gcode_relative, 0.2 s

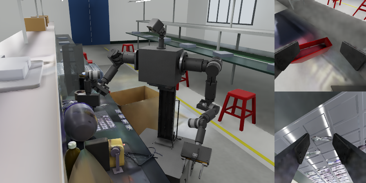R 433 -403 18, 1 1 -100, -42 91 0, 46. L 569 400 -100, 75 1 -66, 0 -100 -1, 86. Base. Head -43 49. Camera 1559 585 730, -83 -44 -34, -47 89 0

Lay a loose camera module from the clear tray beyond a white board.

T1 G91 G1 X0.4 Y0.1 Z-1.2 A0.0 B0.0 C0.0 S44.4
